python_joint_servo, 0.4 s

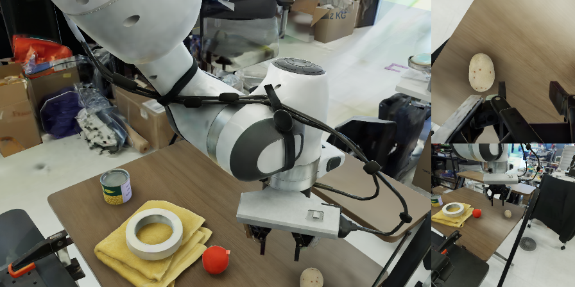R joints -16 43 6 -104 -11 147 -40, 635 -111 90, 0 -2 -100, -60 80 -2, 53. Camera 252 -408 638, 52 64 -56, 78 -63 0
arm.servo_j([-0.282, 0.750, 0.113, -1.812, -0.184, 2.572, -0.696])
arm.gripper.move(0.053)

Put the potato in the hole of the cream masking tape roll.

arm.servo_j([-0.330, 0.858, 0.126, -1.636, -0.162, 2.502, -0.759])
arm.gripper.move(0.058)
